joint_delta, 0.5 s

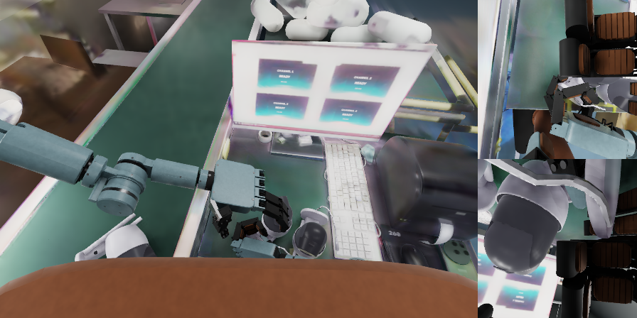R joints 101 -85 30 76 -114 15 -141, 309 -47 38, 90 -34 -28, -37 -93 -6, 8, tips -68 -90 84, -78 -120 115, -53 -125 110, -14 -81 61, 5 -91 52. L joints -159 -79 -144 -90 -68 -21 3, 279 -2 164, -11 20 -97, 31 -92 -23, 123, tips -79 56 118, -108 193 102, -84 206 97, -12 82 61, 8 91 52. Torso joints 105. Base. Camera 62 3 689, 62 2 -79, 1 -100 -1

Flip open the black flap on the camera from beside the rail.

R500500500500500500500492t499500501i500499500r500500501l500500501 L535508466513585524446501t500500500i500499500m500499500r500500500l500500500 B500500500
